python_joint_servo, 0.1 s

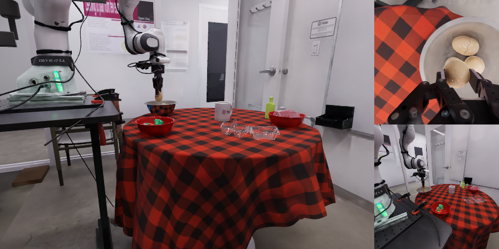R joints 25 30 -2 -132 0 161 57, 466 210 129, -2 0 -100, 54 84 -1, 42. Camera 128 -961 248, 39 89 -24, 91 -41 0
arm.servo_j([0.443, 0.520, -0.029, -2.305, 0.004, 2.813, 0.999])
arm.gripper.move(0.042)

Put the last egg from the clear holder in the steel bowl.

arm.servo_j([0.450, 0.594, -0.021, -2.365, 0.012, 2.966, 1.011])
arm.gripper.move(0.002)
